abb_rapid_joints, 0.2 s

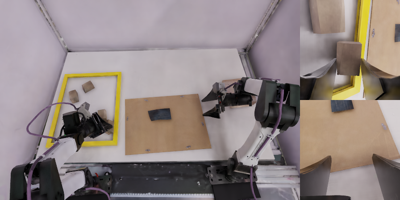R joints -17 112 63 -62 -68 -110, 308 -248 66, 14 93 -35, 99 -15 -2, 76. L joints 7 70 18 2 30 -21, 252 238 36, 62 -44 -65, 6 -80 60, 43. Camera -98 30 856, 51 -1 -86, -7 -100 -3
T_ROB_R: MoveAbsJ [-16.8,111.6,63.5,-62.2,-68.1,-110.5], vmax, fine, tool0;
T_ROB_R: g_MoveTo 76.0;
T_ROB_L: MoveAbsJ [6.5,69.9,18.3,2.2,30.3,-21.2], vmax, fine, tool0;
T_ROB_L: g_MoveTo 43.3;

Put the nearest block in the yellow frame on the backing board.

T_ROB_R: g_MoveTo 75.3;
T_ROB_L: g_MoveTo 0.0;
